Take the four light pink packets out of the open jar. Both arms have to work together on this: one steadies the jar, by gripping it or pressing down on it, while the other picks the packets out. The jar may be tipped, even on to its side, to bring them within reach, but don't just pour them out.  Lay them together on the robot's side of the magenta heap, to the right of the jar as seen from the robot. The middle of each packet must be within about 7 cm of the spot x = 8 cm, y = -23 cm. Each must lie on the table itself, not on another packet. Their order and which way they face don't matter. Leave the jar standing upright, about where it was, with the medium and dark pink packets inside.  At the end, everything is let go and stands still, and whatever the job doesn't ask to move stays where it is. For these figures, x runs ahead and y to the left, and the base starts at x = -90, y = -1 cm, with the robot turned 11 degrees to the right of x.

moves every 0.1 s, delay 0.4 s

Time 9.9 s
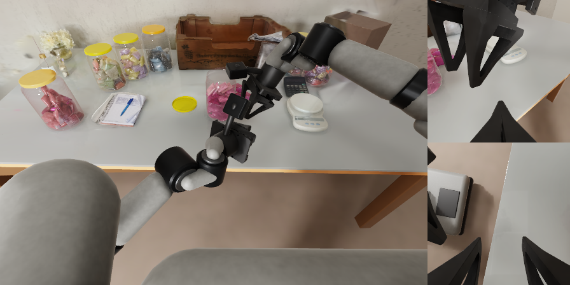C546 R520592367456589490480501598041e595547298 L523592352561526574577499437000e434594261

B519504500
B519505500
B519505500
B519505500
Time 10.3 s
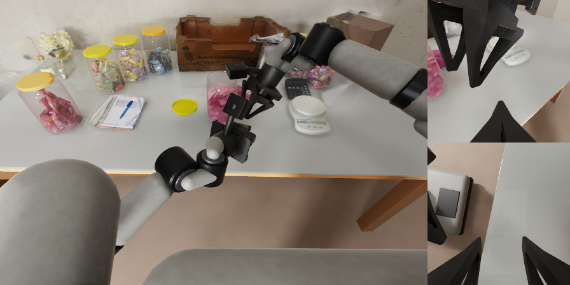C545 R525592368456589490479501598041e599547299 L528592353561526575578499437000e438594261

B519504500
B519504500
B519504500
B519504500
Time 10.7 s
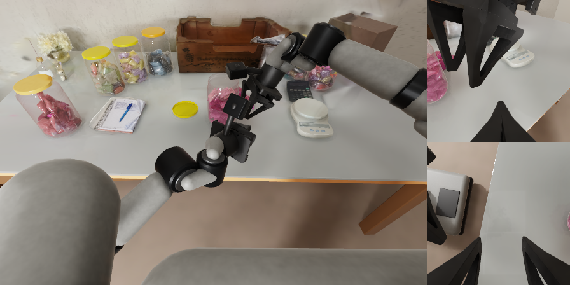C546 R523590369456589490481501598041e597545299 L526591355562526574577499436000e436592264

B518504500
B518505500
B518505500
B519505500
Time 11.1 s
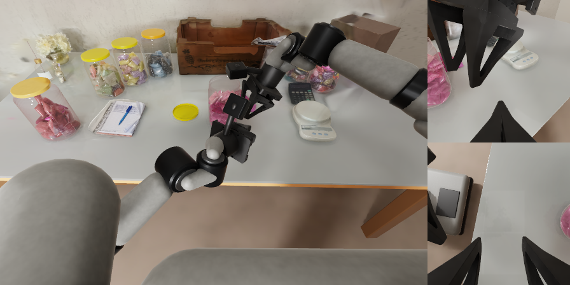C546 R518588364456589490480501598041e591543295 L520589349562526574577499436000e430590258

B519504500
B519504500
B519504500
B519504500
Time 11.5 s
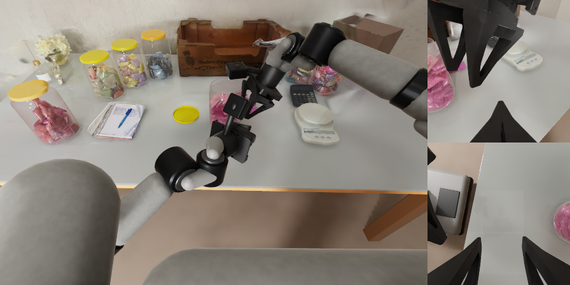C546 R519592364456589490479501598041e594547296 L522592350561526575578499437000e433594257

B519504500
B519504500
B519505500
B519505500
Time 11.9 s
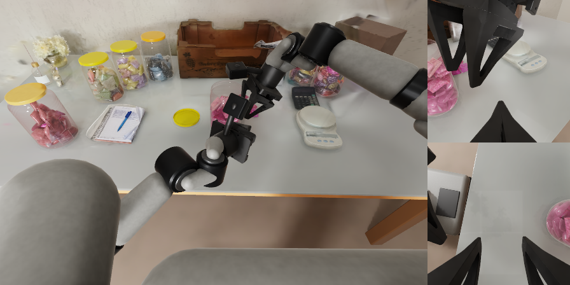C546 R520592366456589490480501598041e595547298 L523592352561526575577499437000e434594260

B519505500
B519504500
B519504500
B519504500
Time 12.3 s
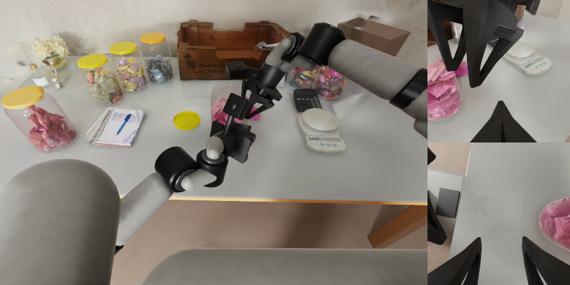C546 R521591369456589490480501598041e595546299 L524591354562526574577499436000e433593263

B519504500
B519504500
B519504500
B519505500
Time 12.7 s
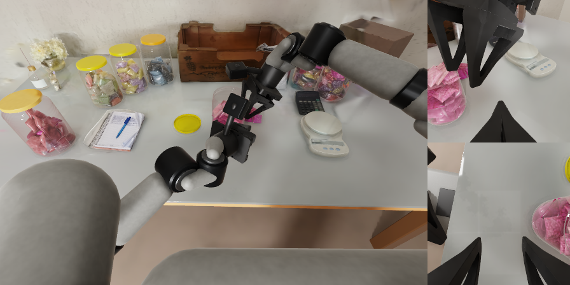C547 R521592367456589490480501598041e595547298 L524593353561526575577499437000e435594260

B519505500
B519505500
B519504500
B519504500
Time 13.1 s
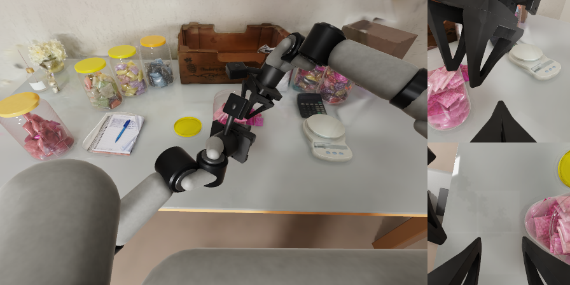C546 R521592366456589490480501598041e595547297 L524592352562526574577499436000e434594260

B519504500
B519504500
B519504500
B519505500
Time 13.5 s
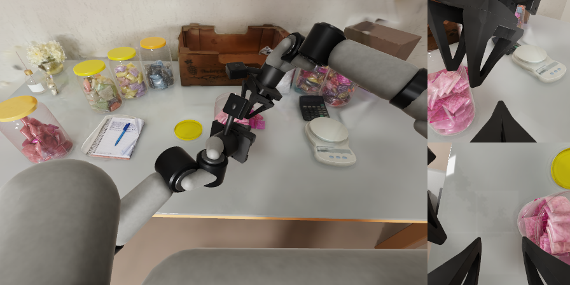C547 R518594366456589490479501598041e593549298 L522595352561526575578499437000e432596260

B519505500
B519505500
B519504500
B519504500
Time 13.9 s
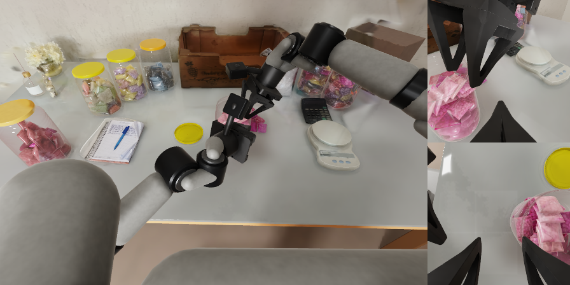C546 R523592367456589490481501598041e597547297 L526593353562526574577499436000e435594262

B519504500
B519504500
B519504500
B518504500
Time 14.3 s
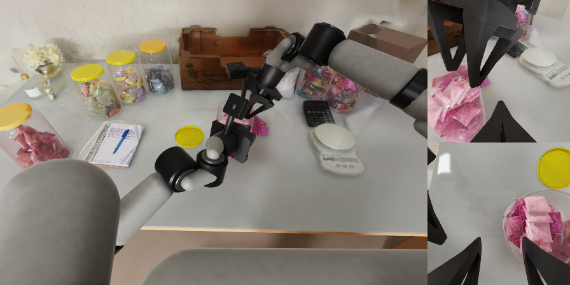C546 R521589364456589490480501598041e595543295 L524589350561526575577499437000e434590258

B518505500
B518505500
B519505500
B514503500
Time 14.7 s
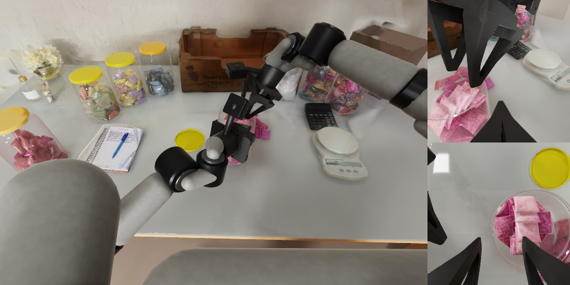C546 R518593364456589490480501598041e592548295 L521593350561526574577499436000e431595258

B510502500
B505501500
hold
hold
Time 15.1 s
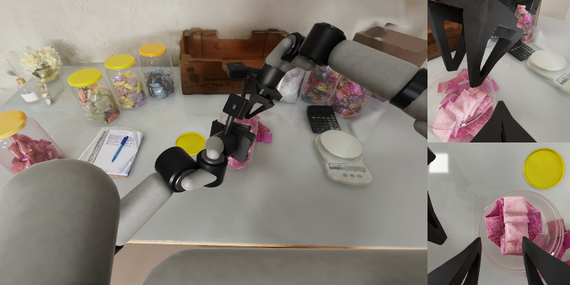C546 R518592365456589490481501598041e592547295 L521593351562526574577499436000e431594259

hold
R496504503500499502500 L500501508
R491508506 L500503516
R488514507501499503500 L501507520
R487516505501499504500 L501508519
R492513502 L501505512e511508500
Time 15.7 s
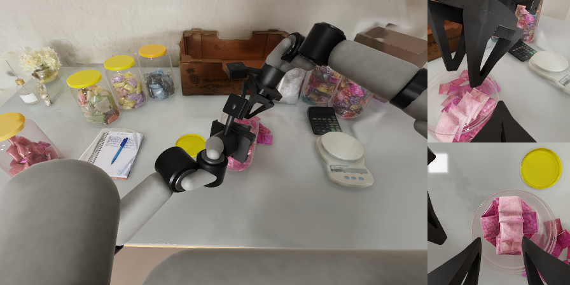C546 R520590366456589490480501598041e594545297 L523591352561526574577499436000e433592260

R495512502e496502502 L501505505e509509495
R495511503e496500502 L502507501
R494511501 L502511499
R494508500 L501508499
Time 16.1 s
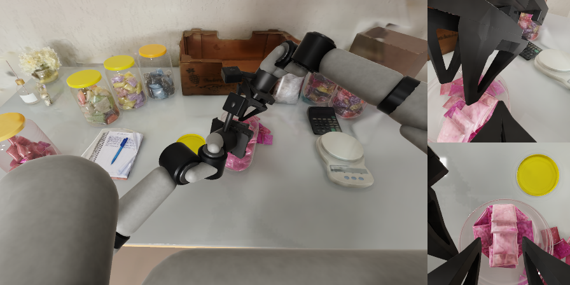C546 R516595368452587490479500598041e591548298 L523594358561527574577500437000e435593263

R495508499 L503506498
R497510499 L503508498e506506493
R498511499 L502509498e506507493
R498508498 L501511498
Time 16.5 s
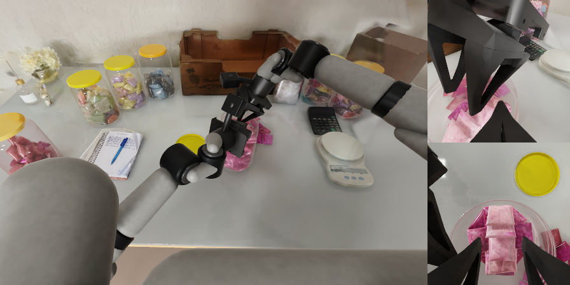C546 R515598369452587490480500598041e590549299 L522596360560526575578501437000e437595262

R498505498 L501513497
R498502499 L501513497
R499502499 L499512498
R499502499 L499512499
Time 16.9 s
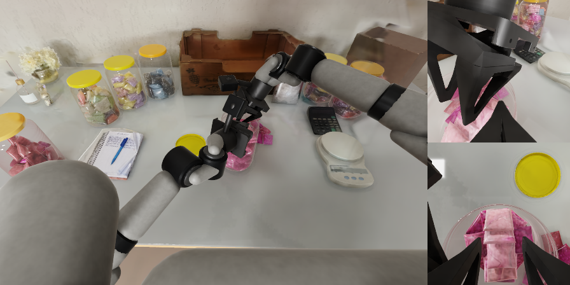C546 R514601369452587490480499598041e589550299 L523596360561524575577501437000e439596261

R499502499 L499513498
L499513498
L499513498
L499513498
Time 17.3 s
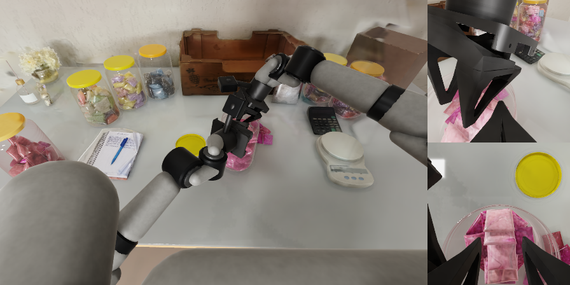C546 R514601369452587490480499598041e589551299 L523596360561523575577501437000e439596260

L499513498
L499507498
L499502498
L500499496
L501496496
L501499496
L501502496
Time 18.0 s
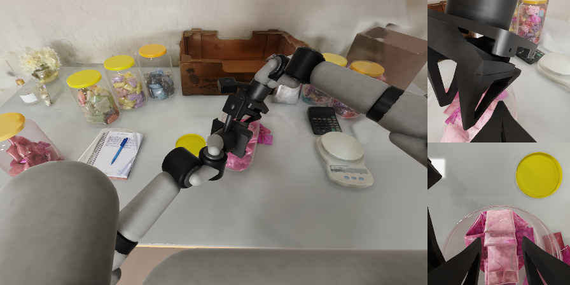C546 R514602369452587490479499598041e589551299 L523596360561524575577501437000e439596260

L500506497e504505493
L499509498e504505492
L501509498
L501510498
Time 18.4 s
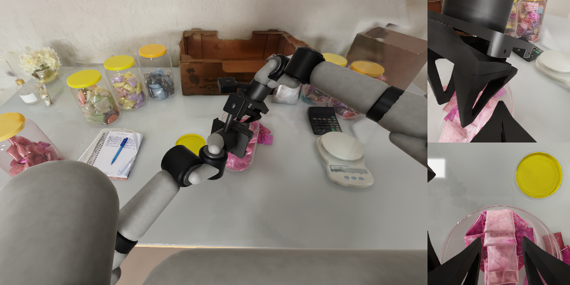C546 R514602369452587490479499598041e589551299 L523595359562526574577500436000e439596260

L501514498
L500514499
L499513499
L499512498
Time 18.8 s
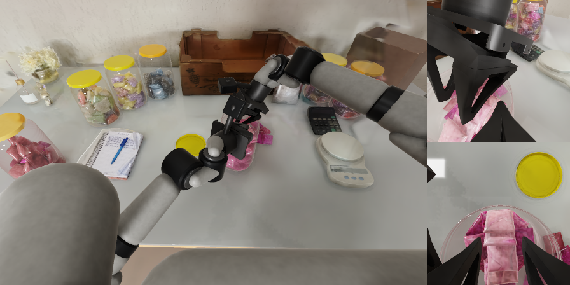C546 R514602369452587490479499598041e589551299 L523596359561525575577501437000e440597259

L499512498
L499512498
L499512498
L499512498
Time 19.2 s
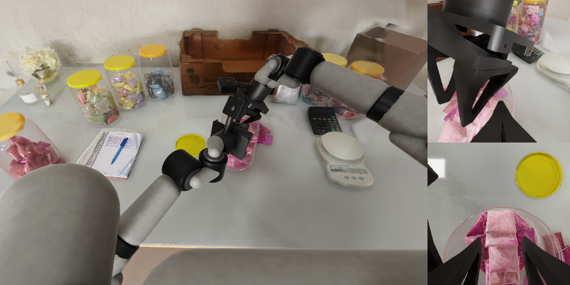C546 R514602369452587490479499598041e589551299 L523596359561523575577501437000e440597259

L500512498
L500512498
R496509499501499500500 L499512498
R493519499501498500500 L499512498
R491525497 L499512498
R492526498500499500500 L499512498
R494516499 L499512498
R496510498 L499512498
R500503501499501500495 L499511498
R502501501500501500495 L499512498
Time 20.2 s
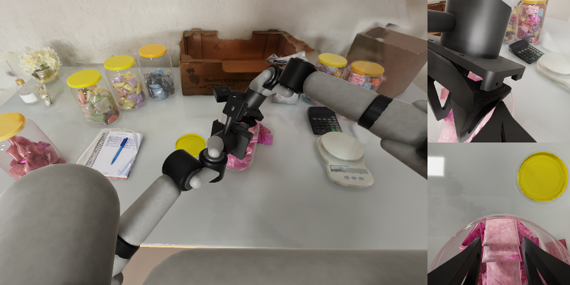C546 R511608368452587491477498597041e587554299 L524596359562523575577500437000e440598259

R502500501500501500495 L499512498
R502500501500500500495 L499512498
R502500501499500500495 L499512498
R501500500499500500495 L499512498
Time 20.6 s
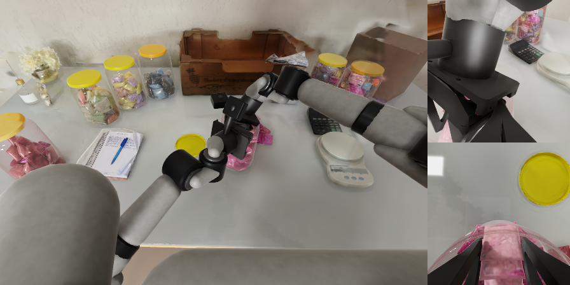C546 R509612368452587490476498597038e586556299 L524596359562523575577500437000e440598259

R502500501500501500495 L499512498
R502500501500501500495 L499512498
R501500500499500500495 L499512498
R501500500500500500495 L499512498
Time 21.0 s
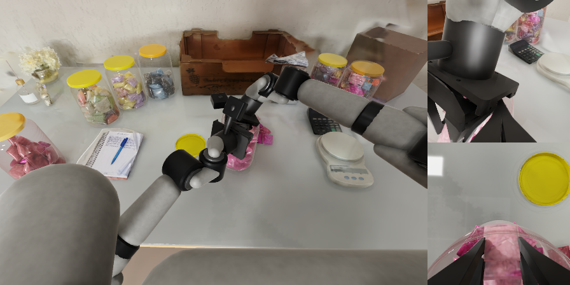C546 R509612368451587490476497597032e586556299 L524596359562523575577500437000e440598259

R501501501500501500495 L499512498
R505489501500500500508 L499512498
R510478501 L499512498
R515463504 L499512498
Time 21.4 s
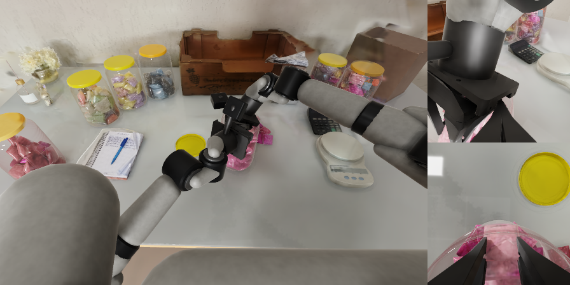C546 R509612368451587490476497597029e586556299 L524596359562523575577500437000e440598259

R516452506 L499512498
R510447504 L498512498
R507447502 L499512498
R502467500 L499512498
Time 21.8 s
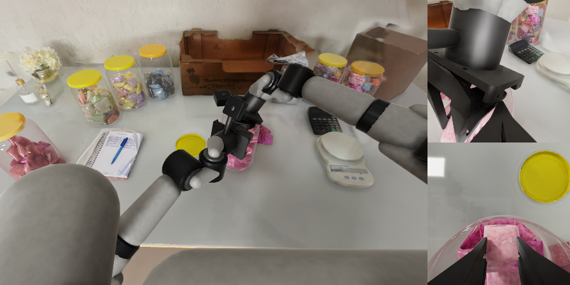C546 R512609368451587490477498597029e588554299 L524596359562523575577500437000e440598259

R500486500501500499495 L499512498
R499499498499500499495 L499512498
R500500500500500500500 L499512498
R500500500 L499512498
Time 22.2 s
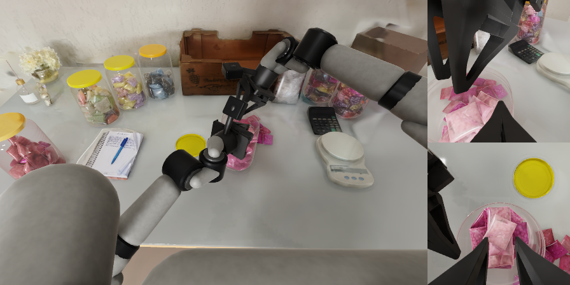C546 R516590370451587491477497597027e591546299 L524596359562523575577500437000e440598259

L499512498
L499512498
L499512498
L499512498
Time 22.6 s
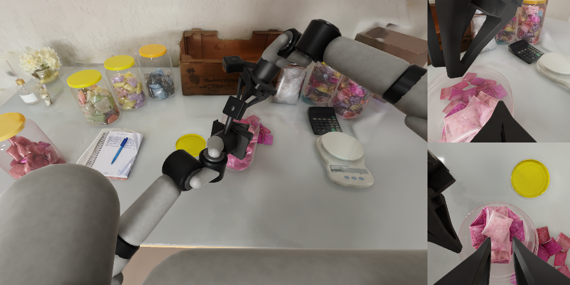C546 R517588370452587491477497597021e591545299 L524596359562523575577500437000e440598259

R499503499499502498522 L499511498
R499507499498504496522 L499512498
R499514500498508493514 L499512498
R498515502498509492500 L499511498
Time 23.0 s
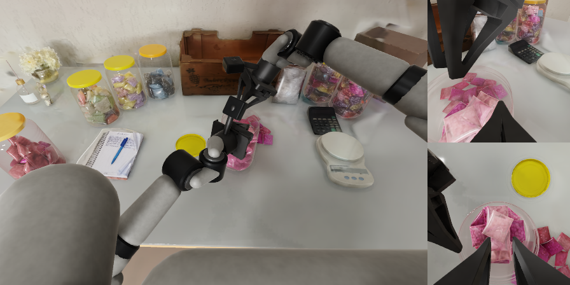C546 R517589370452587491478497597021e591545299 L524596359562523575577500437000e440598259

R498509502499507494500 L499512498
R498506502500506495500 L499512498
R500507504500506495500 L499512498
R499508503500505495500 L499512498
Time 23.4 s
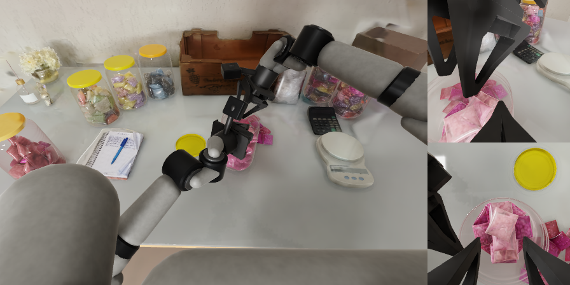C546 R517593369457590491485502599043e590545299 L524596359562523575577500437000e440598259

R499507503500505495500 L499511498
R500504503500504497500 L499512498
R500504503500504497500 L499512498
R501506503500505496500 L499512498
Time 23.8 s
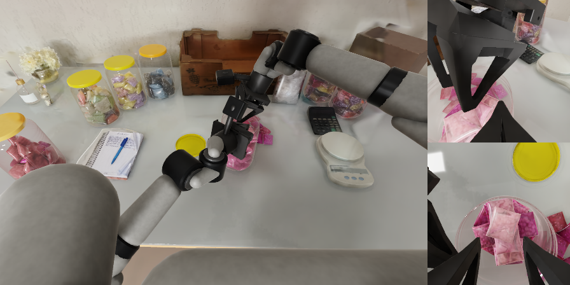C546 R516597369462592493493505600043e587544301 L524596359562523575577500437000e440598259

R500507502500505496500 L498512498
R499503502500503498500 L499512498
R500500503 L499512498
R501499503 L499512498
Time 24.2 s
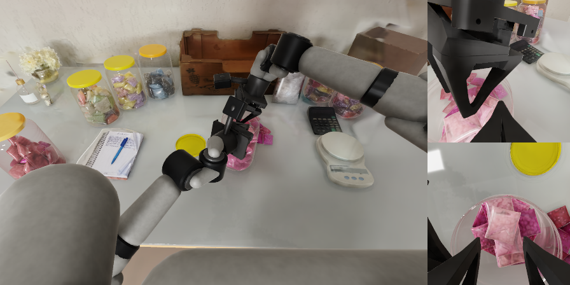C546 R517600369466594493499506600043e585545302 L524596359562523575577500437000e440598259

R501498503 L498512498
R500498503 L499512498
R500498503 L499512498
L499512498
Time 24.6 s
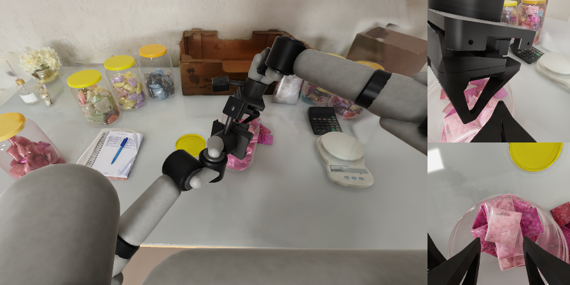C546 R516602369468594494502507600043e584545302 L524596359562523575577500437000e440598259

L499512498
L499512498
L499512498
L499512498
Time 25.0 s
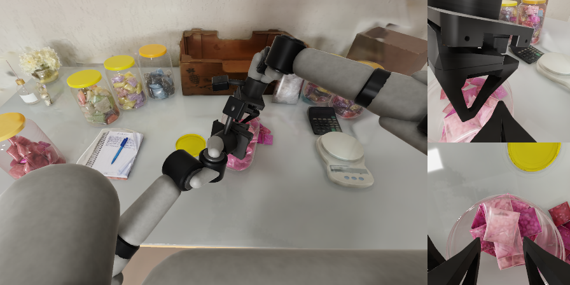C546 R516601370468595494502507600043e584545303 L524596359562523575577500437000e440598259

R499504500499502500500 L499512498
R498508500498504500500 L499512498
R495515500497506501500 L499511498
R492520499496507502500 L499511498
R492522498497505502500 L499512498
R493519498 L499512498
R495512499 L499512498
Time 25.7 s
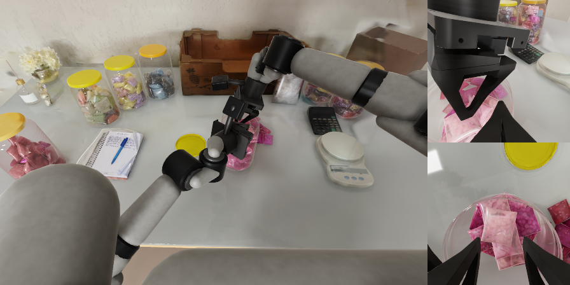C546 R516602371469595495506508600043e583545303 L524596359562523575577500437000e440598259

R498509499 L499512498
R498506499499500500495 L499512498
R499505498498500500495 L499512498
R500504498498500501495 L499512498
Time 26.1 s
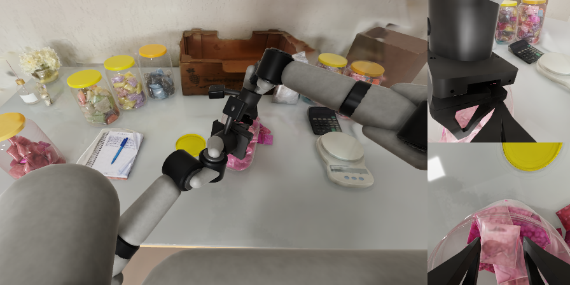C546 R514609370467594494512510599043e580549304 L524596359562523575577500437000e440598259

R500502498499500501495 L499512498
R500502498499500501495 L499512498
R499502498499499501495 L499512498
R499501498500499500495 L499512498
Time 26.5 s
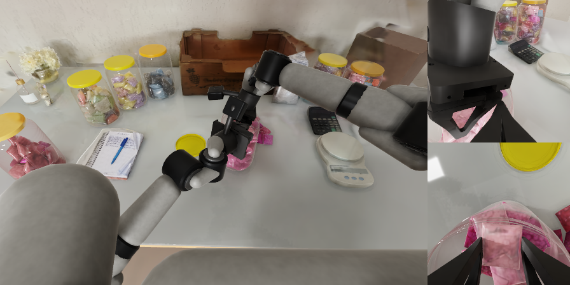C546 R513611371468594494512510599038e579550304 L524596359562523575577500437000e440598259

R500501499500500500495 L499512498
R500500500500500500495 L499512498
R503490501500500500508 L499512498
R505480501 L499512498
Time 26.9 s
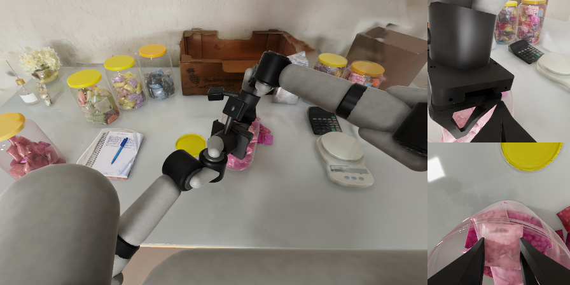C546 R513611371467594494512511599033e579550304 L524596359562523575577500437000e440598259

R510468503 L499512498
R509456504 L498512498
R507451503 L499512498
R506453501 L499512498
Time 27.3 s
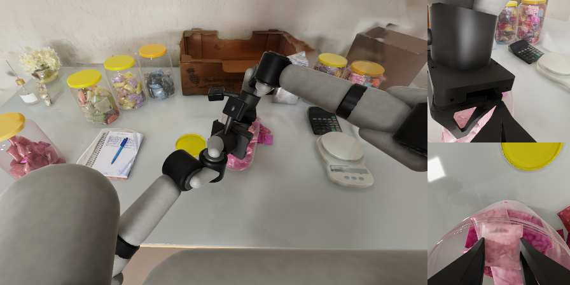C546 R514611370468594493512511599033e580550304 L524596359562523575577500437000e440598259

R503471500 L499512498
R501487501 L499512498
R500497499 L499512498
L499511498
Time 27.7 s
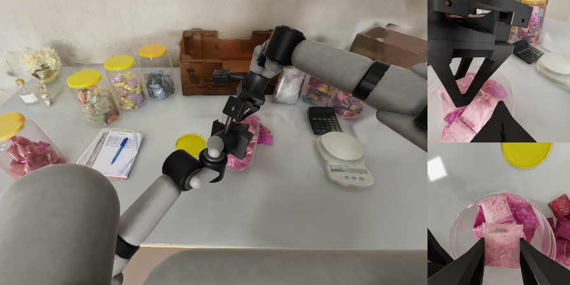C546 R517596371468594493512511599033e582542304 L524596359562523575577500437000e440598259

L499512498
L499512498
L499512498
L499512498
